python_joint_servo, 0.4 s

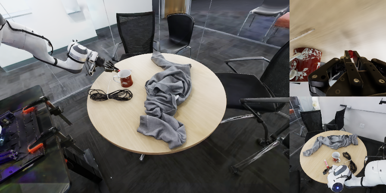R joints 67 99 -47 -64 -2 147 107, 662 309 35, 59 -48 -65, 63 78 0, 16. Camera 341 -503 595, 39 57 -73, 77 -63 -9
arm.servo_j([1.176, 1.723, -0.826, -1.121, -0.032, 2.569, 1.873])
arm.gripper.move(0.016)

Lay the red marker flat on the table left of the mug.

arm.servo_j([1.100, 1.753, -0.769, -0.995, -0.171, 2.503, 1.964])
arm.gripper.move(0.000)
